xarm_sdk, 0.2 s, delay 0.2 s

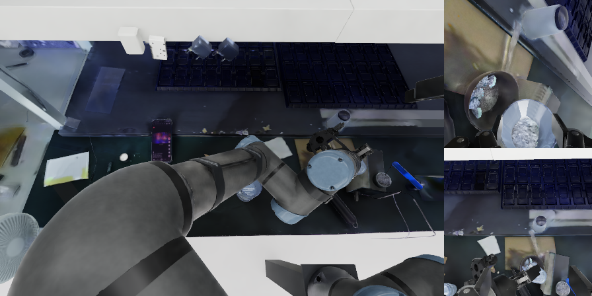R 376 -356 399, 46 1 -89, 2 -100 -1, 88. L 367 -378 104, 34 -63 -70, 34 -62 71, 60. Camera 138 19 691, 42 -1 -91, 0 -100 1
right.set_servo_cartesian([375.8, -356.1, 398.9, -179.6, -27.4, 0.8])
right.set_gripper_position(850)
left.set_servo_cartesian([367.3, -378.1, 103.5, 134.8, 0.3, 28.6])
left.set_gripper_position(578)

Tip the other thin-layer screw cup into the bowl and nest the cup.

left.set_servo_cartesian([372.6, -389.7, 95.3, 137.6, 22.1, 33.3])
left.set_gripper_position(289)
